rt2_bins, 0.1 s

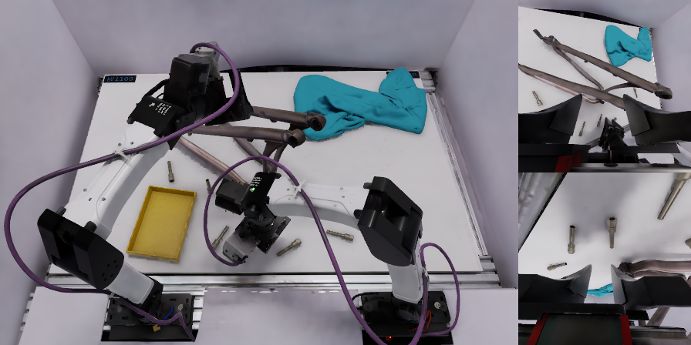R 200 7 70, 9 -2 -100, 60 80 4, 41. L 379 97 295, 73 -37 -58, -17 -91 38, 86. Camera -176 24 953, 51 1 -86, 0 -100 -2

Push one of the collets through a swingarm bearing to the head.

0 127 121 131 131 127 119 132 128 128 128 128 128 128 0
